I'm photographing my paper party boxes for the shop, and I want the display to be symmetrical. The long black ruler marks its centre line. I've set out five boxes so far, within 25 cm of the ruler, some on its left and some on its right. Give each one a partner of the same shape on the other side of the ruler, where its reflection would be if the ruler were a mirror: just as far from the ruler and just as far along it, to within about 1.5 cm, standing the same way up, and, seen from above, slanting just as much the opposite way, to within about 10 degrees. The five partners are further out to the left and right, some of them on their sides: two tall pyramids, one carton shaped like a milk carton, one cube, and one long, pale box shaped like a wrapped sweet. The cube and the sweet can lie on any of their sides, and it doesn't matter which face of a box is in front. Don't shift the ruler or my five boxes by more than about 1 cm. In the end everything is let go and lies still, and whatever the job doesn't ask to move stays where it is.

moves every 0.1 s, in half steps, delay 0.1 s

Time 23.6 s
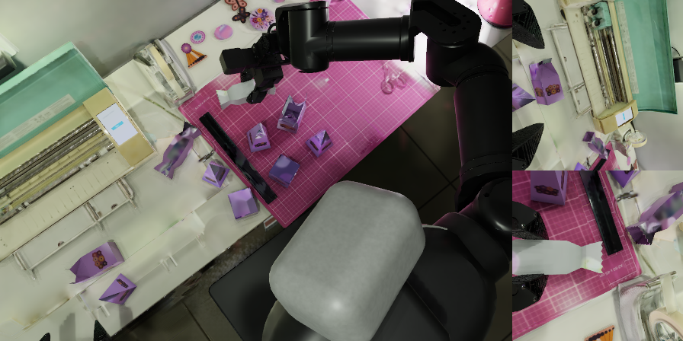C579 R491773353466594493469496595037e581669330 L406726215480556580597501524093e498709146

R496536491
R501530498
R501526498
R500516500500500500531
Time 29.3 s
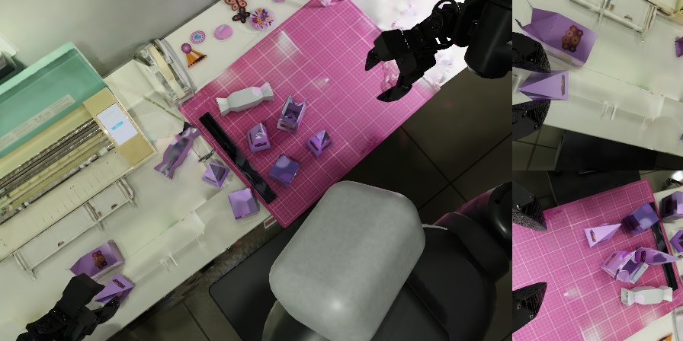C579 R566738344467594493468496595068e647647296 L413761225521594527580500440034e448684138

L590496512500514500490
L616500519501518498490
L629502525501520498490
L628502545500522500490
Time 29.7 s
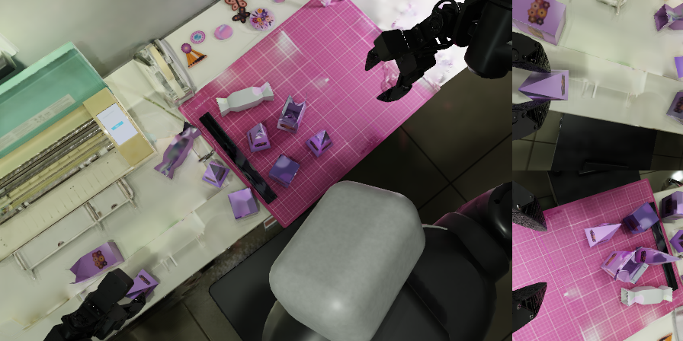C579 R566738344467594493468496595068e647647296 L431760228522594526574500433034e451685137

L620502564500522500490
L603498589500522500490
L590498602500522500490
L572500600502516501490
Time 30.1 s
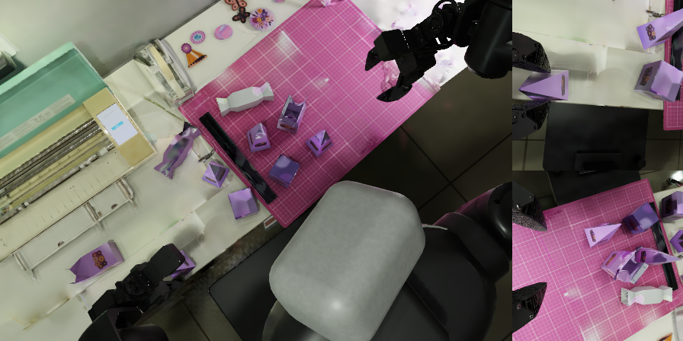C579 R566738344467594493468496595068e647647296 L452761242525594521565500424034e445689146

L564504590501508498490
L546520565
L532534544
L514538519
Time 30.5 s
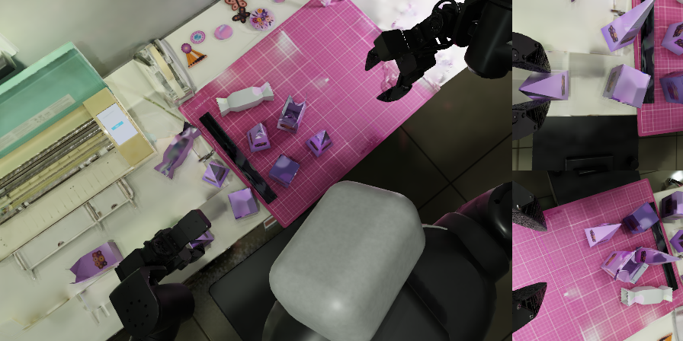C579 R566738344467594493468496595068e647647296 L462763257526594521561500421034e442699163

L508534510
L502528504
L504526500
L503516499500500500530
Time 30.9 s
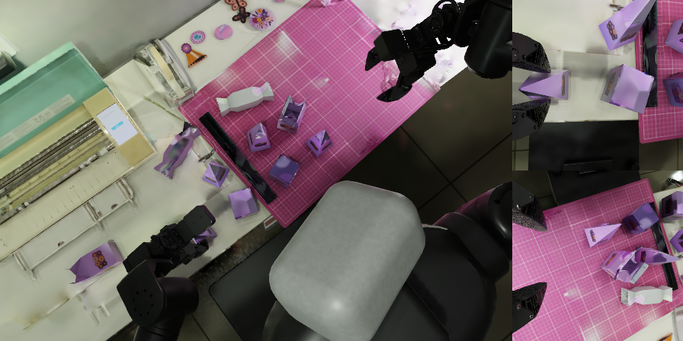C579 R566738344467594493468496595068e647647296 L463769259526594521561501421034e444702165

L504510498500500500530
L503504499501500498526
L503502499501500498512
hold
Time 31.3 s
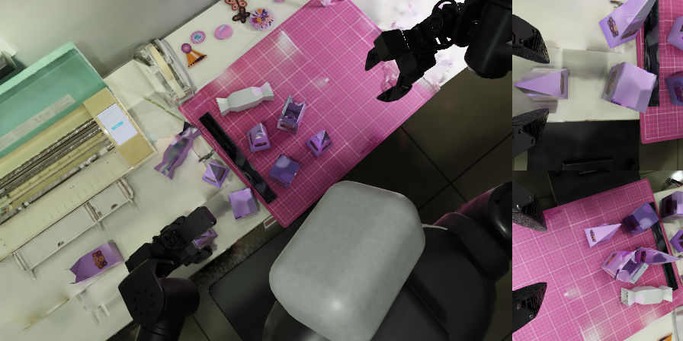C579 R566738344467594493468496595068e647647296 L464771259526594521561500421060e445702164

hold
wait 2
L495482497
L491464492
L476434485
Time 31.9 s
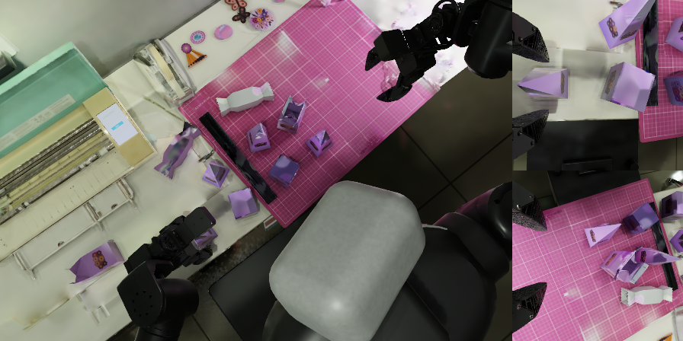C579 R566738344467594493468496595068e647647296 L463769258527594521561500421062e444701163

L470414481
L452424482502502501500
L442444480503502499500
L416476475505502496508
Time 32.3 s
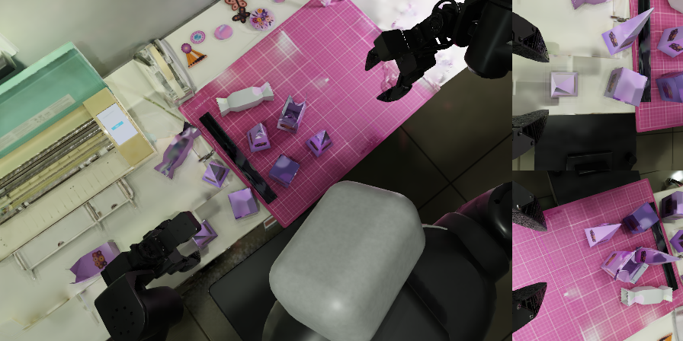C579 R566738344467594493468496595068e647647296 L457755255528594521560500420062e440695159

L396498474507504493508
L369514467505502492518
L360518466505502492514
L357522464506502490520
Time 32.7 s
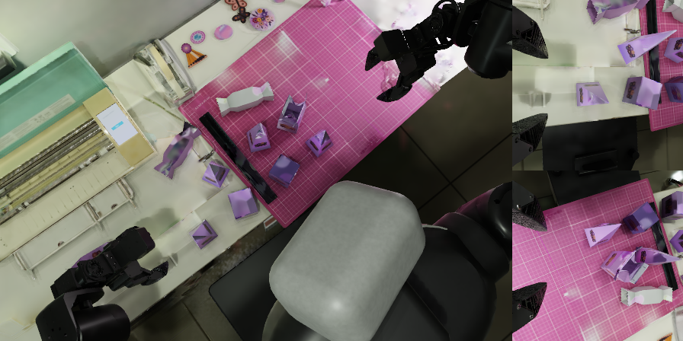C579 R566738344467594493468496595068e647647296 L438754250536590524555500417075e438688153

L360522463507502488514
L359520465506502490509
L362518467506504490500
L375518473507502488500
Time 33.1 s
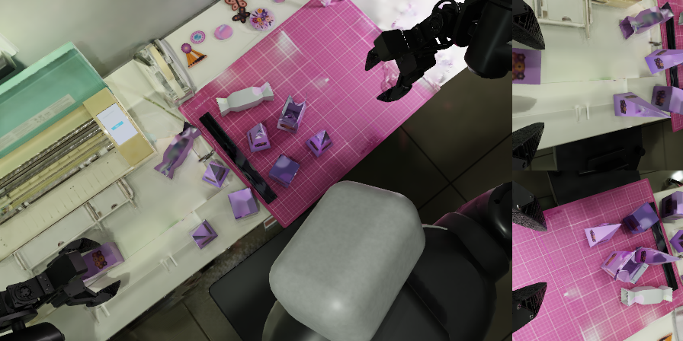C579 R566738344467594493468496595068e647647296 L411759242545586527551500414091e434687159

L384518478506500490500
L413512488504500493500
L437506495
L468500501e479478548
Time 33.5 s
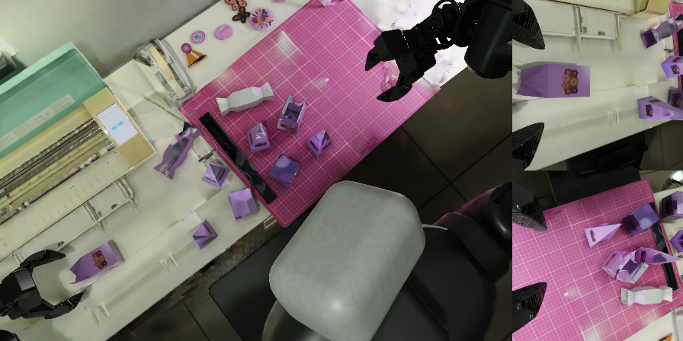C579 R566738344467594493468496595068e647647296 L392762237550582528549500413092e428689177

L490496505e490486508
L497500493
L498498496
L496498500
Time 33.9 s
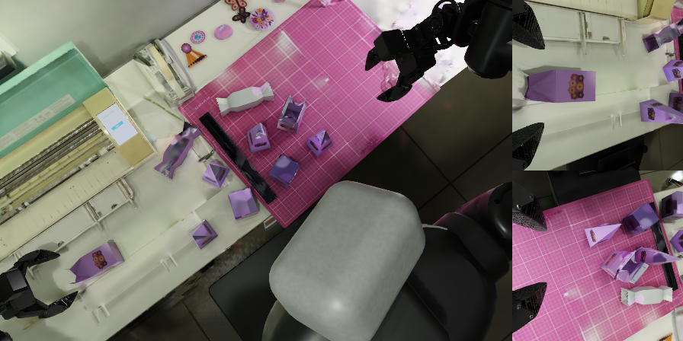C579 R566738344467594493468496595068e647647296 L389762237550581529550500413092e426686183

L498500499
hold
hold
hold
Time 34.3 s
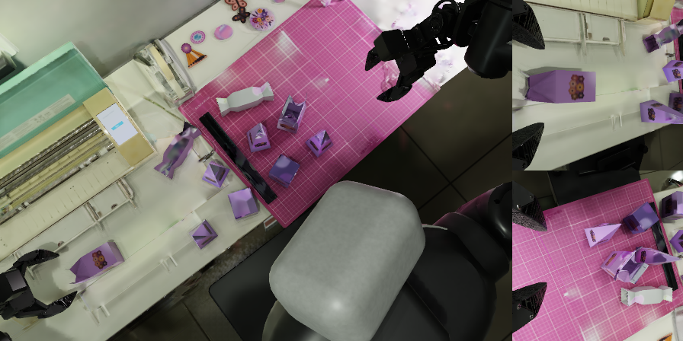C579 R566738344467594493468496595068e647647296 L389762237550582529550500413092e426686183

hold
L510518506
L520536513
L536554518
L543562522
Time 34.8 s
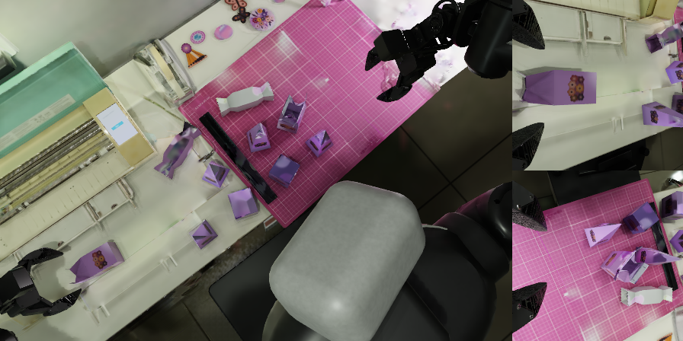C579 R566738344467594493468496595068e647647296 L391767239549582529550501414092e427688184

L539554517
L532544513
L524534511498500499460
L524530511498500499460
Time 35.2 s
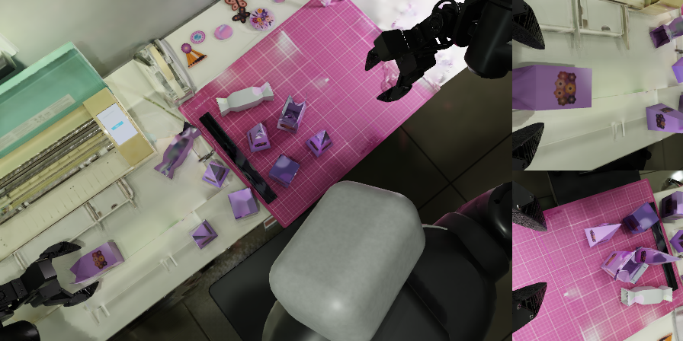C579 R566738344467594493468496595068e647647296 L397776242550582529550500414089e429692185

L515518507500500500460
L508508503500502500460e497496505
L502502501500502500460e494494506
L499502497498502499460
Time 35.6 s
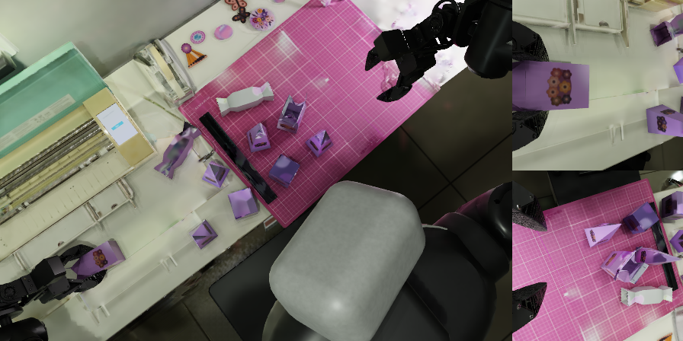C579 R566738344467594493468496595068e647647296 L399779244550582529550500414050e430693185

L501484498498500499460
L503466502500500500460
L501456498
L498456496
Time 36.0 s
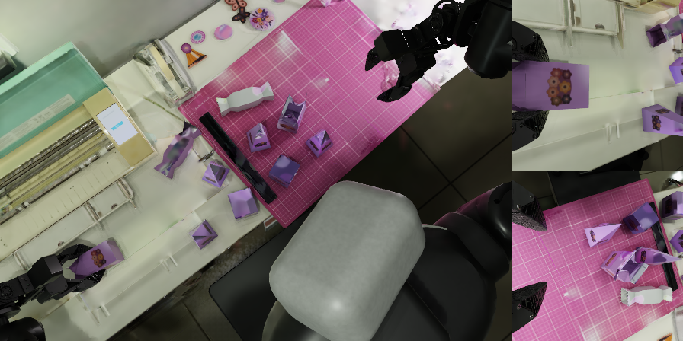C579 R566738344467594493468496595068e647647296 L400775244550582529551500414050e430692181

L499474497
L499490497
hold
hold
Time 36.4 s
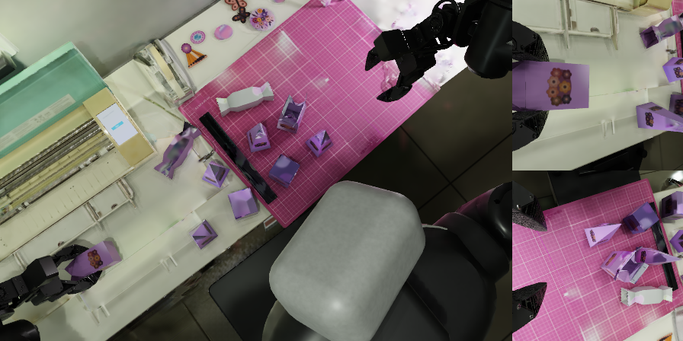C579 R566738344467594493468496595068e647647296 L400771243550582529550500413050e429690177

hold
hold
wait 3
L501482503497498505490
L501462503495496511490
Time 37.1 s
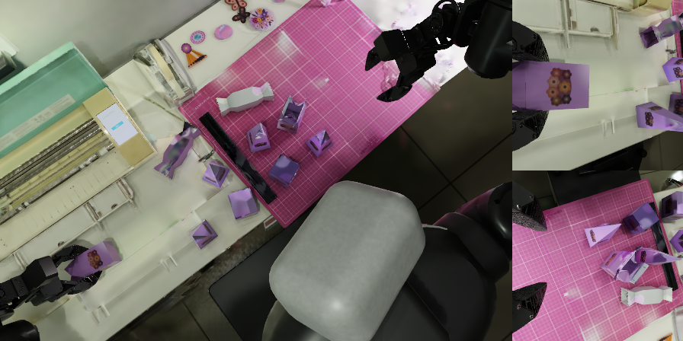C579 R566738344467594493468496595068e647647296 L399770243549582529551500414050e429689174

L507452504493492529490
L511452505490486541490
L526458507489492555490
L531466510489498562490
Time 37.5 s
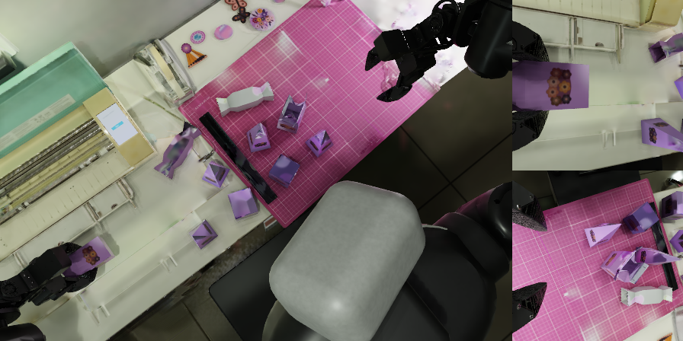C579 R566738344467594493468496595068e647647296 L398761245526592528559508419050e429679159

L542474512494504562490
L545478519498510563490
L548484521502516560490
L557492526505520555490
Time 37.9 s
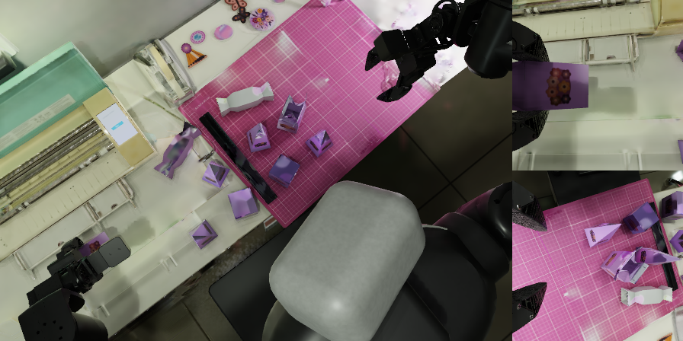C579 R566738344467594493468496595068e647647296 L401755248478594525547532418050e428669152

L555498525507526552490
L556506524507530552490
L555512518507532549490
L550516518505534548490
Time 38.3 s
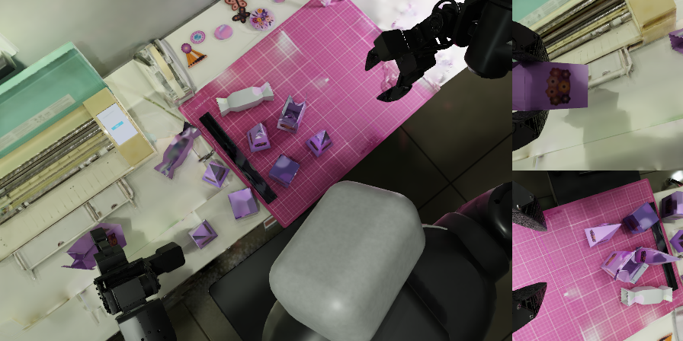C579 R566738344467594493468496595068e647647296 L408751254446575538512551415050e433679152

L545518514507538545490
L544518516507542542490
L539514513505544544490
L537512516508546543490
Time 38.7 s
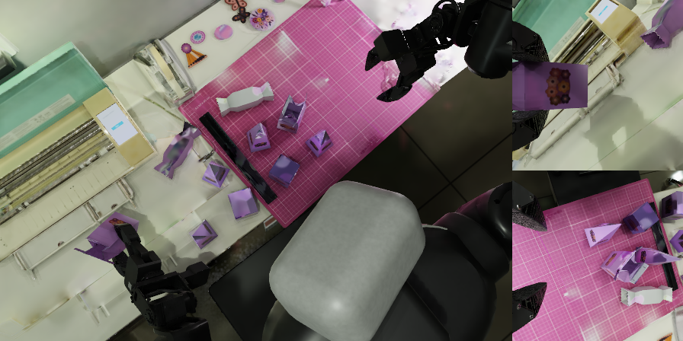C579 R566738344467594493468496595068e647647296 L416751259438551560469554422050e438685150

L535514515506548539490
L535514515505550536490
L533508516505552536490
L531508515504552535490
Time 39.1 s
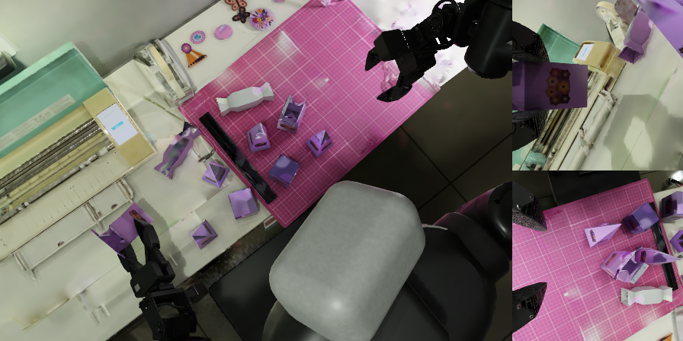C579 R566738344467594493468496595068e647647296 L424752264453529583429544445050e439684148

L527504517503554533490
L525502520503556533490e492492502
L525500520501558532490e491494506
L522500521501556529490
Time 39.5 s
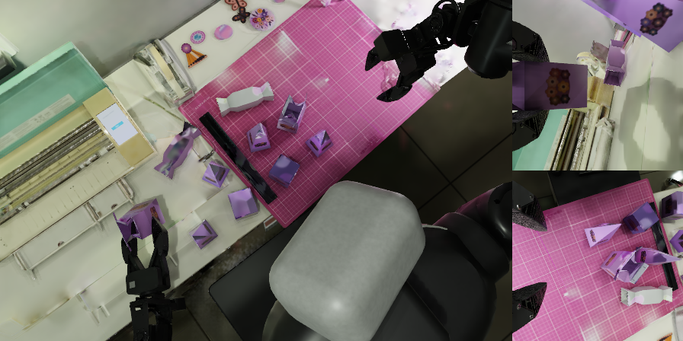C579 R566738344467594493468496595068e647647296 L432753268486519597405525482050e437683149

L521498523501556529490
L520496524502558527490
L522496526498558525490
L522496528495558523490
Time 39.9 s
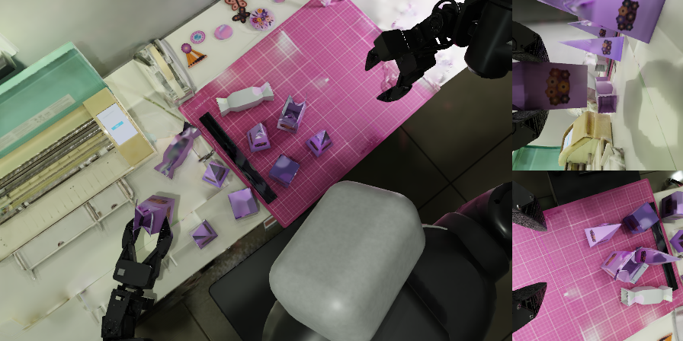C579 R566738344467594493468496595068e647647296 L439754272526521594403507525050e434683154

L524494529495560523490
L522494533495558523490
L522498533493558522490
L523502531492558521490
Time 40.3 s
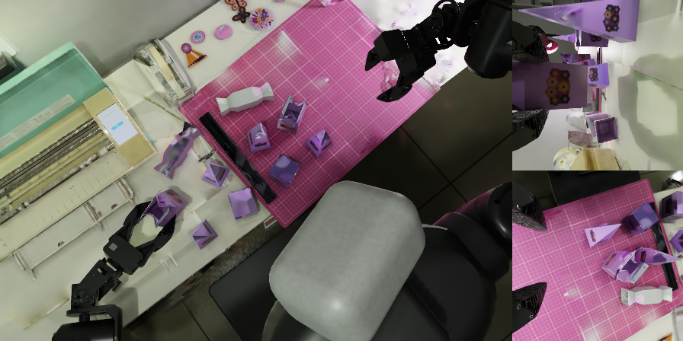C579 R566738344467594493468496595068e647647296 L446755275560533573424496565050e430685164

L523510531488558519490
L526514530487558518490
L526524530487556518490
L524534529487552518490
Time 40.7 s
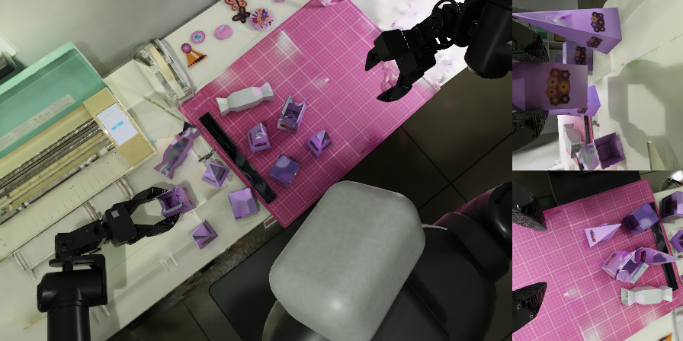C579 R566738344467594493468496595068e647647296 L451758279579549537459496591050e429691184

L520544524491536511490
L518548521496520507490
L510548506496508502490
L507536504
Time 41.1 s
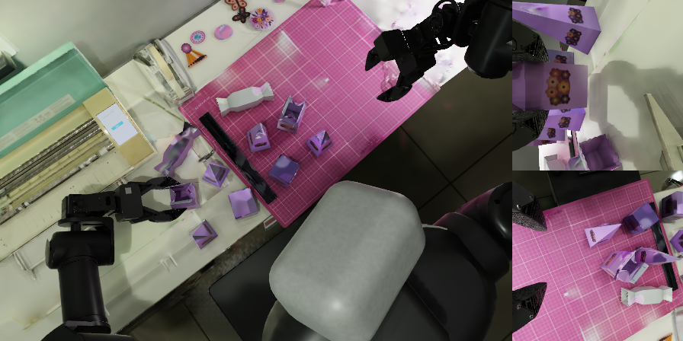C579 R566738344467594493468496595068e647647296 L454767282581557516481499598050e434695205

L503530502
L503526502e514498537
L503516502500502500531e505494529
L500512496498504503531
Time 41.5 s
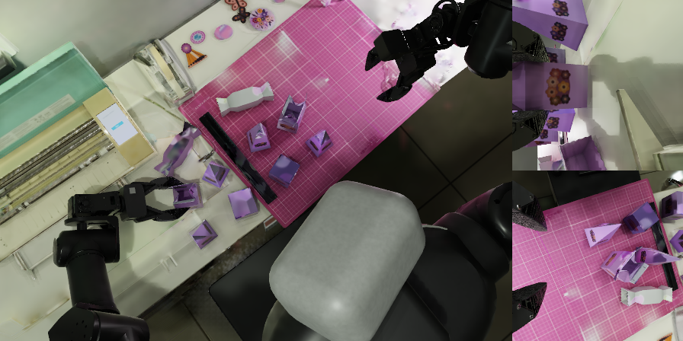C579 R566738344467594493468496595068e647647296 L455773283581556516481499598051e437696212

L501504498499502502527
L502500501500500500513
hold
hold
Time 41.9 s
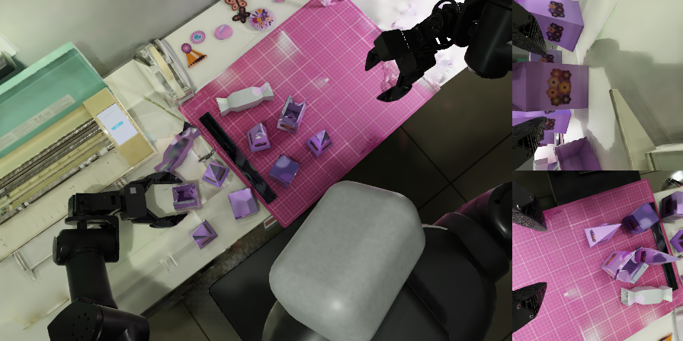C579 R566738344467594493468496595068e647647296 L455774283581557515482499598079e437696213

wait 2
L489486498
L475470494
L453442489
L438422487
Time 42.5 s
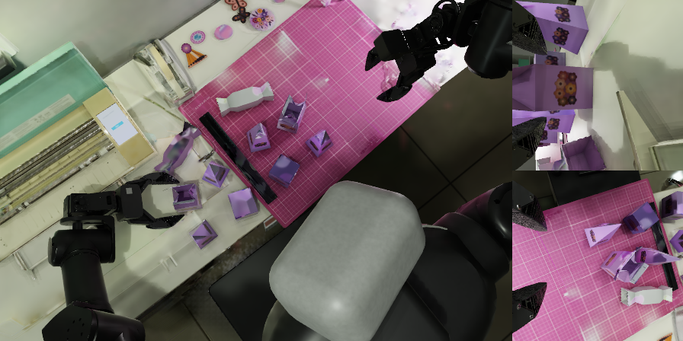C579 R566738344467594493468496595068e647647296 L452770281581557515482500598080e435693210

L439410469
L453408451e442434420
L469416433e445428408
L479426421
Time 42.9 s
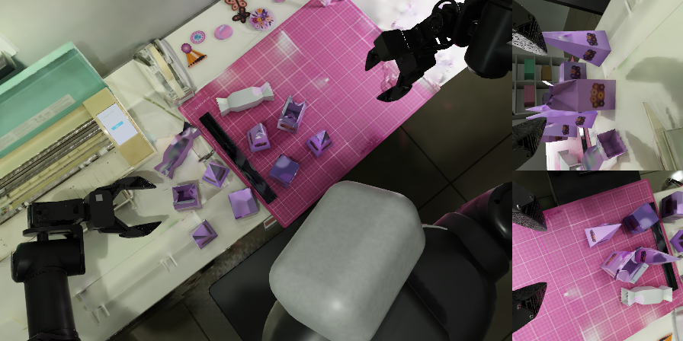C579 R566738344467594493468496595068e647647296 L442752275581556516481499598080e425684198

L490444434
L492456457
L498478480
L497492493
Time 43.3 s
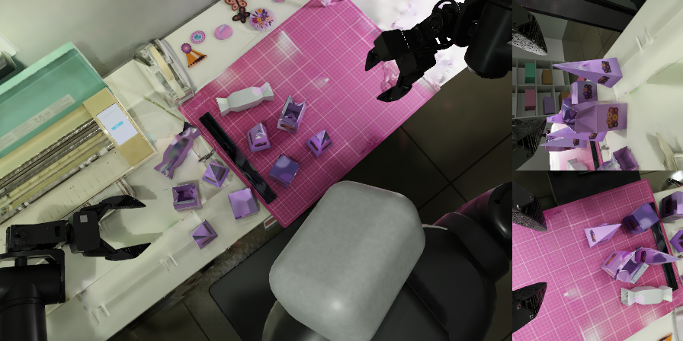C579 R566738344467594493468496595068e647647296 L440742263581557515482500598080e420675184

hold
hold
hold
hold
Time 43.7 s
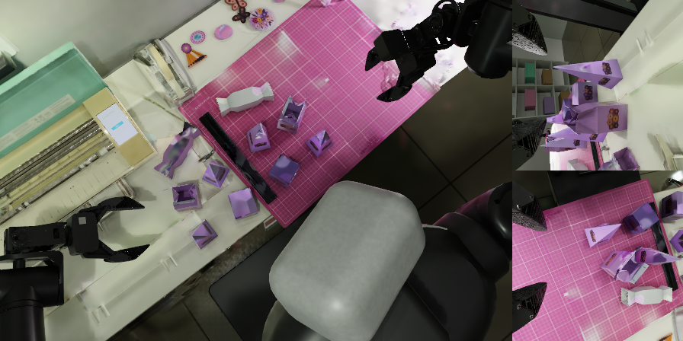C579 R566738344467594493468496595068e647647296 L440741263581557515482500598080e420674183

hold
hold
hold
hold
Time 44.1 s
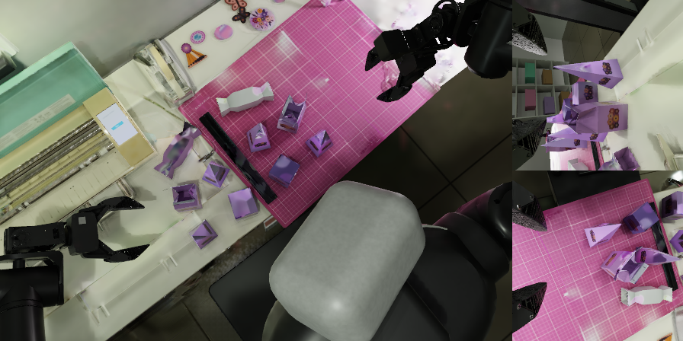C579 R566738344467594493468496595068e647647296 L440741263581557515482500598080e420674183

hold
hold
hold
hold
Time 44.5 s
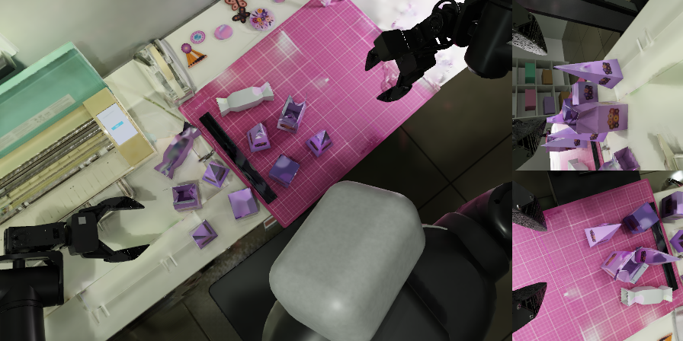C579 R566738344467594493468496595068e647647296 L440741263581557515482500598080e420674183

done
